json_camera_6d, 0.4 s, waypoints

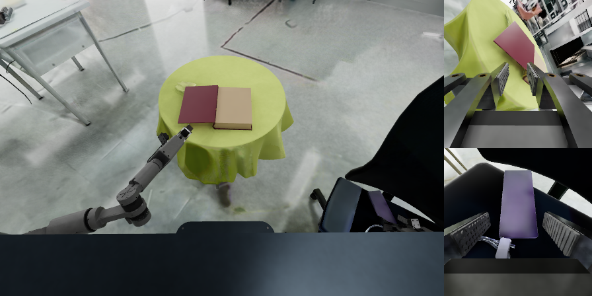R 724 302 832, -3 -19 98, 100 -6 2, 80. L -133 -60 707, 27 -53 81, 64 -52 -56, 30. Base. Camera 656, -2 -52 -85
{"right": {"position": [0.724, 0.302, 0.832], "rotation": [-0.053, -0.981, -0.187, 0.998, -0.058, 0.021], "gripper": 0.080}, "left": {"position": [-0.133, -0.060, 0.707], "rotation": [-0.717, -0.668, -0.199, 0.643, -0.524, -0.558], "gripper": 0.030}, "base": [0.000, 0.000, 0.000]}

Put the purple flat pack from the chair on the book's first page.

{"right": {"position": [0.724, 0.301, 0.840], "rotation": [-0.053, -0.981, -0.187, 0.998, -0.058, 0.021], "gripper": 0.080}, "left": {"position": [-0.133, -0.060, 0.707], "rotation": [-0.717, -0.668, -0.200, 0.643, -0.523, -0.560], "gripper": 0.032}, "base": [0.000, 0.000, 0.000]}
